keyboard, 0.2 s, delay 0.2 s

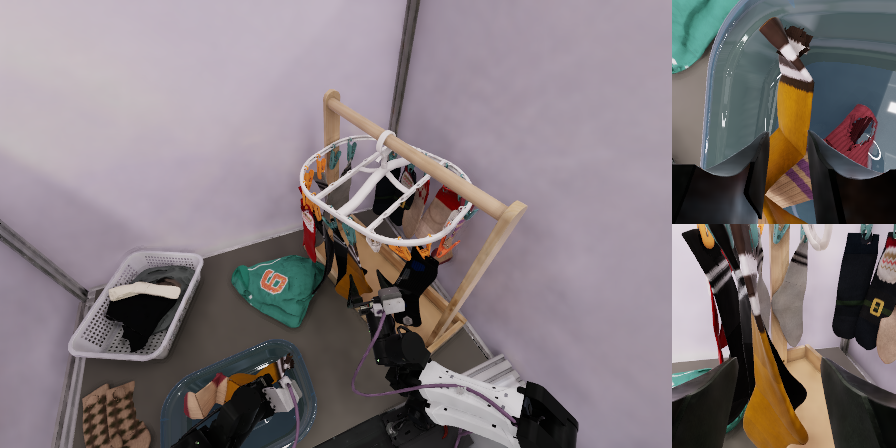R 73 624 399, -20 -37 91, 98 0 21, 64. L -185 833 208, 30 61 73, 52 54 -66, 29. Camera 916, 0 73 68, 100 0 0

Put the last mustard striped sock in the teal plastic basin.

L> a1 r22 w6 i2 l6
